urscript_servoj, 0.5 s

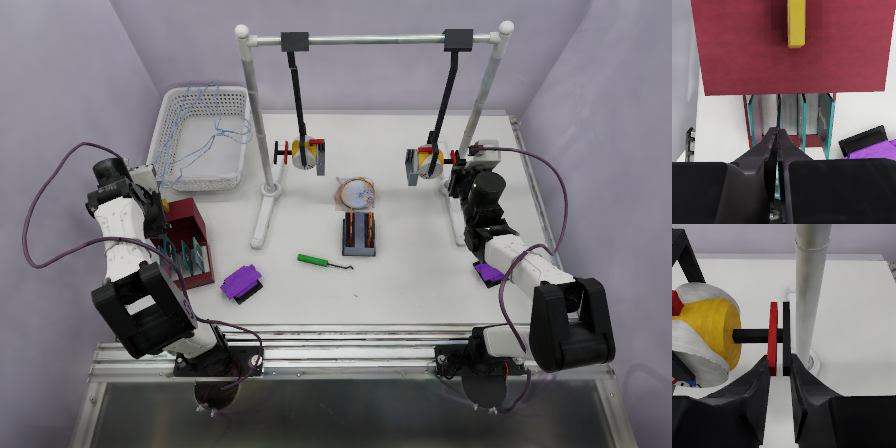R joints 8 75 37 29 9 0, 413 -268 194, 99 -1 -15, 0 -100 3, 17. L joints 29 81 68 -53 6 12, 268 443 142, 40 10 -91, 27 -96 1, 3. Camera -177 35 956, 50 0 -87, 0 -100 0
servoj([0.1420, 1.3004, 0.6414, 0.5135, 0.1549, -0.0074]) # right
rq_move(205) # right
servoj([0.5092, 1.4189, 1.1923, -0.9203, 0.1086, 0.2106]) # left
rq_move(247) # left

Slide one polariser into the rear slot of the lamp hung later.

servoj([0.1484, 1.2924, 0.6562, 0.4716, 0.1602, 0.0000]) # right
rq_move(255) # right
servoj([0.3951, 1.2332, 1.3094, -1.1035, 0.0766, 0.1159]) # left
rq_move(255) # left
